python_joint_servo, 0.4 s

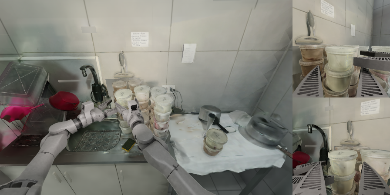R joints -62 4 -38 -90 2 -9 -17, 539 161 348, 93 37 0, 37 -93 1, 119. L joints 55 26 -5 -63 -24 -8 -58, 561 235 313, 74 -67 -1, -67 -74 1, 119. Base. Camera -108 27 749, 87 0 -50, 0 -100 -1
right.servo_j([-1.080, 0.065, -0.669, -1.570, 0.033, -0.155, -0.292])
right.gripper.move(0.119)
left.servo_j([0.968, 0.457, -0.083, -1.096, -0.419, -0.136, -1.012])
left.gripper.move(0.119)
base.move(0.000, 0.000, 0.000)

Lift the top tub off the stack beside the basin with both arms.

right.servo_j([-0.998, 0.111, -0.659, -1.409, 0.046, -0.086, -0.286])
right.gripper.move(0.120)
left.servo_j([0.887, 0.415, -0.040, -1.007, -0.384, -0.167, -0.991])
left.gripper.move(0.114)
